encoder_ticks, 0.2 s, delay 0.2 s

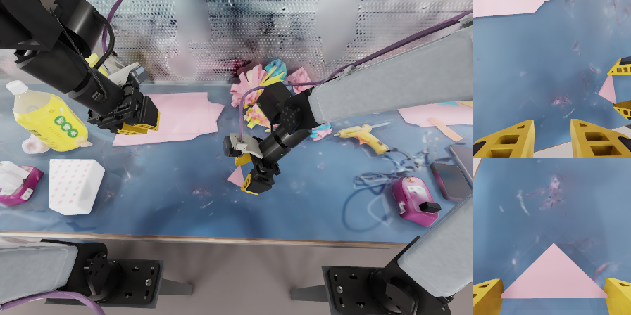R joints 33 104 58 -31 -40 -63, 230 4 47, -21 64 -74, 97 21 -9, 70. L joints -4 76 68 -67 19 -9, 262 198 179, 23 -34 -91, 0 -94 35, 23. Camera -17 4 461, 59 3 -81, 3 -100 -2
2420,3230,2706,1696,1592,1335,70,2002,2913,2819,1290,2259,1942,23

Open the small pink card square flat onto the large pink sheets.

2362,3210,2639,1814,1609,1361,67,1924,2939,2691,1471,2391,1823,22
